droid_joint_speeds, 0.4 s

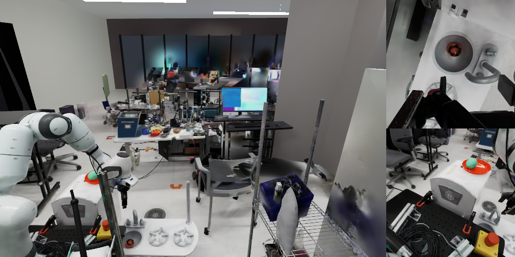R joints -8 30 -16 -128 32 152 14, 475 -222 -65, 3 11 -99, 91 41 7, 70. Camera -531 -693 799, 94 4 -34, 5 -100 0

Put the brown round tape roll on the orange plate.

[-0.22, 0.32, 0.17, 0.23, 0.20, -0.06, -0.09, 0.21]
